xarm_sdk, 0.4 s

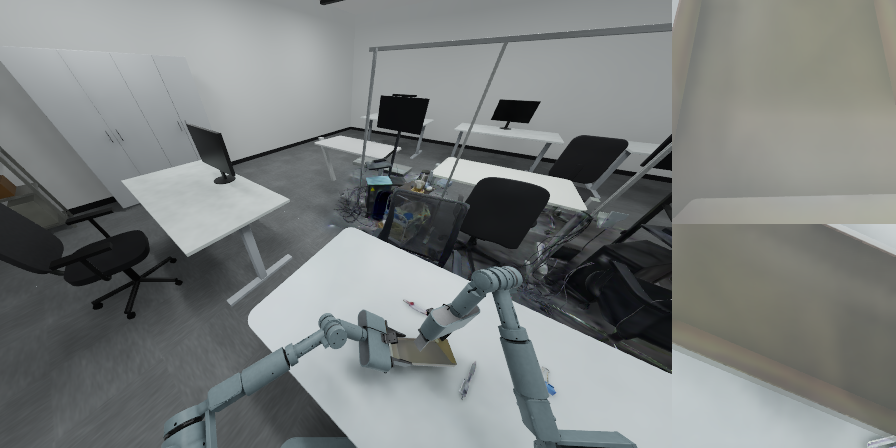R 460 -307 120, -4 12 -99, 34 -93 -12, 88. L 450 -228 66, -4 -83 -56, -100 4 0, 75. Base. Camera 212 2 797, 79 0 -62, 0 -100 0
right.set_servo_cartesian([460.2, -307.5, 120.3, -172.9, -0.1, 20.2])
right.set_gripper_position(848)
left.set_servo_cartesian([450.1, -227.9, 66.3, -179.9, -56.1, -92.6])
left.set_gripper_position(721)
base.move(0.0, 0.0, 0.0)

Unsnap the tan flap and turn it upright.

right.set_gripper_position(841)
left.set_servo_cartesian([450.2, -228.2, 66.3, -179.9, -56.1, -92.5])
left.set_gripper_position(325)
base.move(8.2, -0.2, 1.5)
